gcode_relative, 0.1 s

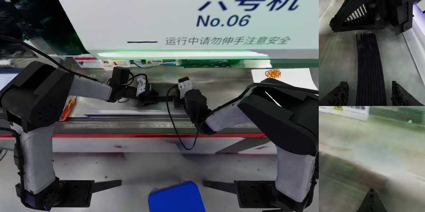R 428 -68 25, 89 32 -32, 35 -93 5, 0. L 385 34 12, -1 -93 -36, -100 3 -4, 45. Camera 55 12 560, 46 1 -89, 0 -100 -1

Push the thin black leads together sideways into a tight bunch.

T1 G91 G1 X0.0 Y0.0 Z0.0 A0.1 B0.2 C-0.1 S0.0
T2 G91 G1 X0.0 Y0.0 Z0.0 A0.0 B0.0 C0.0 S47.1
